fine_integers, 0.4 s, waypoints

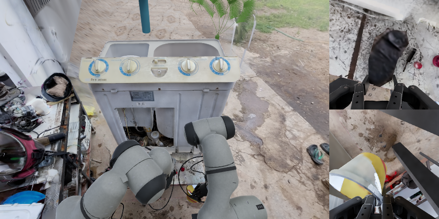R 215 -226 -24, -1 62 -79, -89 35 29, 13. L 326 -58 36, 9 2 -100, 22 -98 0, 50. Camera -99 -43 1236, 67 -4 -74, -8 -100 -2
21516,-22560,-2437,-14188,22909,7996,1278,32582,-5796,3588,-31129,-3394,-1509,4984

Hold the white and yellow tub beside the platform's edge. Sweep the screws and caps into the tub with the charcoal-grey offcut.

21493,-22557,-2430,-14199,22933,8028,46,32507,-6572,3471,-30988,-4160,-1609,1094
